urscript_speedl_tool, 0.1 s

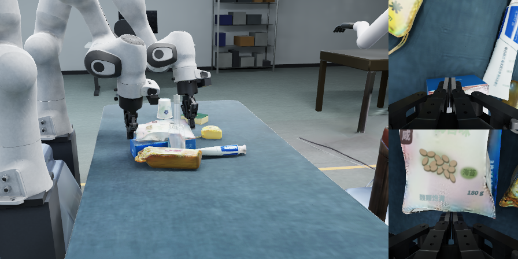R -217 396 1191, -12 96 25, 34 27 -90, 1. L -10 394 1296, 12 96 -25, 35 -28 -89, 1. Camera 477, 0 30 95, 100 0 0

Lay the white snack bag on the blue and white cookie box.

speedl(in_tool([-0.026, 0.000, -0.003, 0.00, 0.00, 0.00]), a=5) # right
rq_move(255) # right
speedl(in_tool([0.025, -0.005, -0.006, 0.00, 0.00, 0.00]), a=5) # left
rq_move(255) # left
